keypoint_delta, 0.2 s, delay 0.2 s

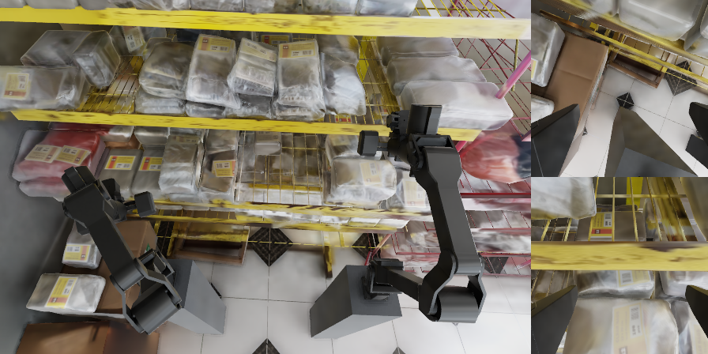R 329 573 506, 3 62 78, 100 0 -4, 86. L -397 716 348, -13 93 36, 94 0 35, 86. Camera 867, 0 83 56, 100 0 0

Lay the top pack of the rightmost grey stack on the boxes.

R500500500500500500500500500 L567462574530498476526498541
